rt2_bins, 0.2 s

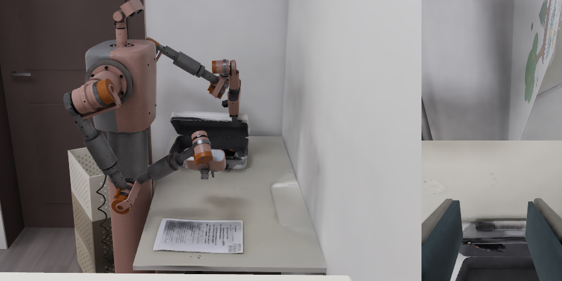R 334 -108 135, 2 67 -74, -100 3 0, 32. L 412 314 237, 2 49 -87, 3 87 49, 78. Camera 518 -1776 879, -10 93 -34, 99 10 0

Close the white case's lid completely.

0 128 128 128 128 128 128 151 128 127 128 127 128 128 0
